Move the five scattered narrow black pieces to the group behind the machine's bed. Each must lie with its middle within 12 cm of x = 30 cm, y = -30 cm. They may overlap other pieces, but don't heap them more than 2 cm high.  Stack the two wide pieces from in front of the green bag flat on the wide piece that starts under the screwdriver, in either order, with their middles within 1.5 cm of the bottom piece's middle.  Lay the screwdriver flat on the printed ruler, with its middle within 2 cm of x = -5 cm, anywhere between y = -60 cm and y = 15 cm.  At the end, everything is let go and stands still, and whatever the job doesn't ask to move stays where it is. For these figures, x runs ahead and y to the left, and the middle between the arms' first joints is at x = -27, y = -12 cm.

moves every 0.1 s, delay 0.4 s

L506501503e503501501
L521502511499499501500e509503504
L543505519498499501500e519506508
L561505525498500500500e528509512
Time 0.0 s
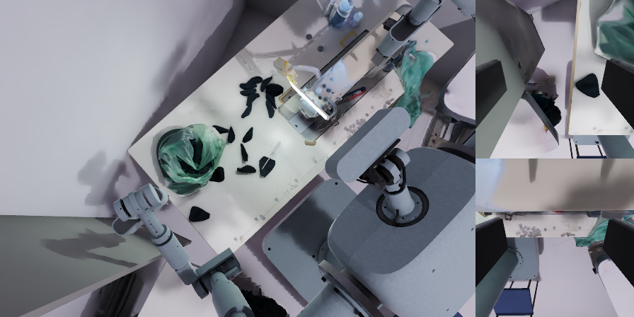C580 R607753376501600501573499568088e667731400 L433792259500600501572499569088e476771209

L573503526499499500500e533509514
L580499525e537508514
L577495521502499501500e536506513
L568492518503499500500e533504512
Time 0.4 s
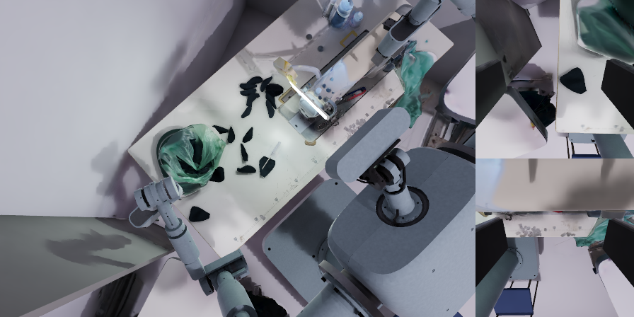C580 R607753376501600501573499568088e667731400 L446794264500600498571501570088e482772211

L554491513503499499500e527502510
L531493507e515501506
L511497504e505500502
L500498502
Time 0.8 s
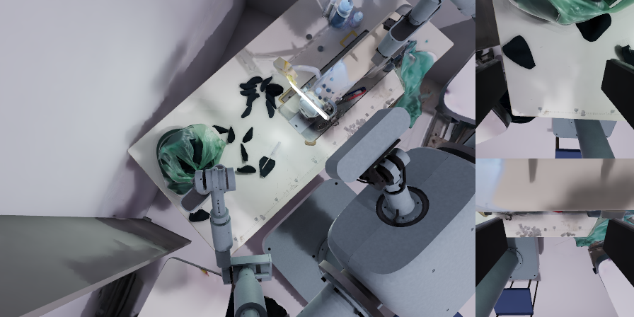C580 R607753376501600501573499568088e667731400 L480794274500600497570502572088e496776216

L497498501
L497499502
L498499502
L498498501
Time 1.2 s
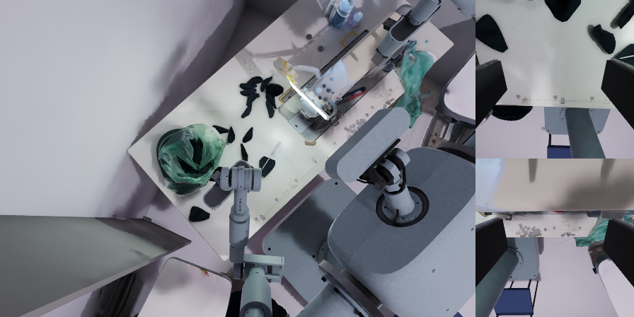C580 R607753376501600501573499568088e667731400 L492792276501600499569500572088e503776219

L498499501
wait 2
L502503503500497500500e502501499
L507513511500491500500e507501499
L513525521500484500500e514502499
L520536527499478499500e520503499
L524543529499476499500e522503498
L527546529500476500500e523502498
L528545525500476500500e523502498
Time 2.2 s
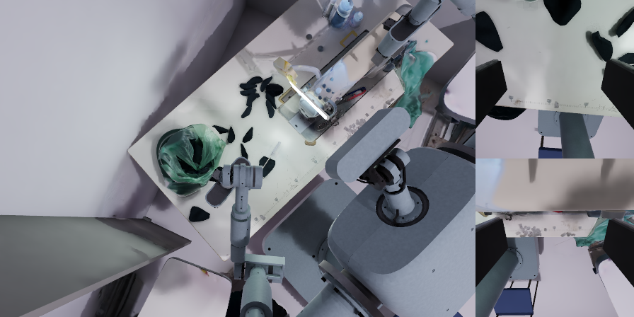C580 R607753376501600501573499568088e667731400 L493795280501600500561500579088e505777219

L526541518499479500500e520501499
L522533514499485500500e516500499
L514520507499492500500e510500500
L505507502500497500500e504500499
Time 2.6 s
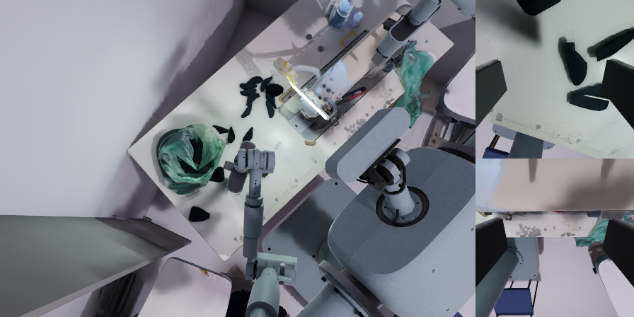C580 R607753376501600501573499568088e667731400 L503814293501600500528500596088e514778218

L501502500
hold
hold
hold
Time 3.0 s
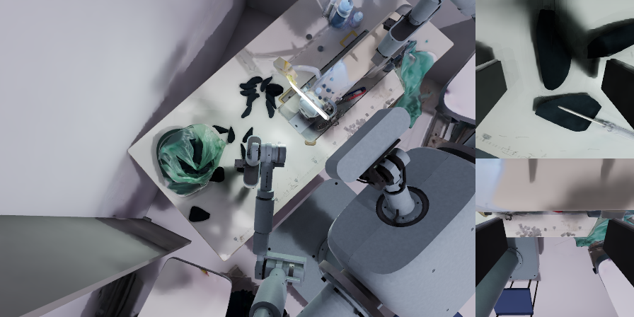C580 R607753376501600501573499568088e667731400 L511825298501600499508501600088e520778218

hold
L500501500500500500460
L501502501500500500460
L501502501500500500473e480501499
L501502500500500500491e473501498
L498502500500501501495
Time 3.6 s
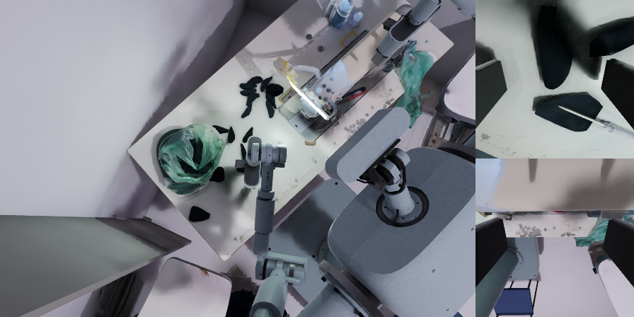C580 R607753376501600501573499568088e667731400 L511826298501600499508500600079e519778218

L500502500
Le482499500
L500502500e478499500
L498502500
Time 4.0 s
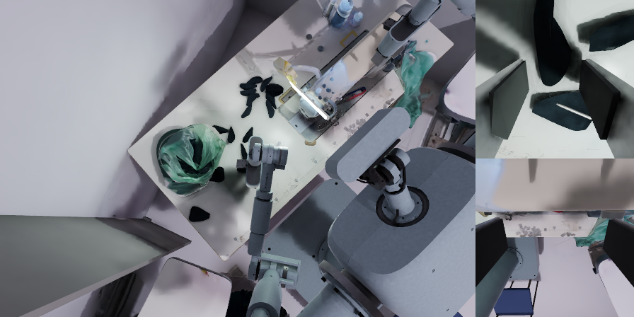C580 R607753376501600501573499568088e667731400 L512827298501600500508500600046e514778217

L499503500
L500503500
L500503500e487499500
L500502500e484498500
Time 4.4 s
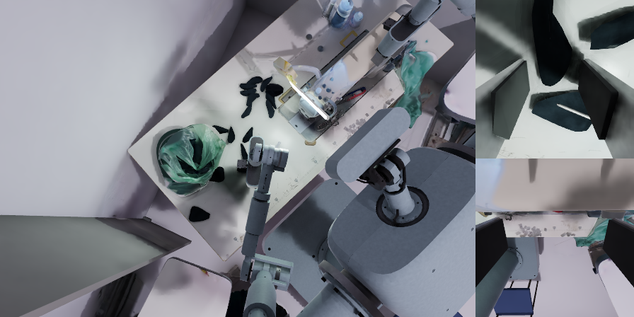C580 R607753376501600501573499568088e667731400 L512827298501600500508500600045e509778217

L498502500
L499502500
L500502500
L500503500
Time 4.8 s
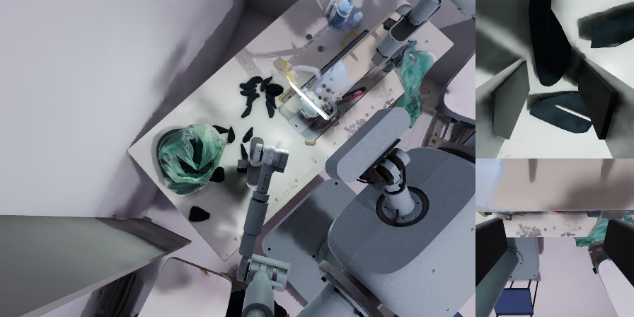C580 R607753376501600501573499568088e667731400 L513828299501600500508500600044e507778217

L500500500
L500500500
hold
L500500499
L500499499
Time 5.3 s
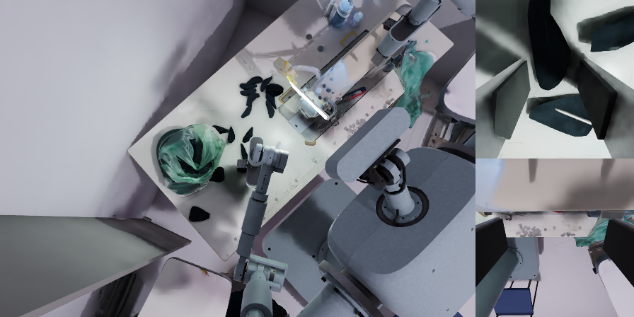C580 R607753376501600501573499568088e667731400 L512829299501600500508500600043e505778217

hold
L500500500500500500495
L500500500500500500495
L500500500500500500491
L500500500500500500491
L500500500500500500491
L500500500500500500491
L500500500500500500491
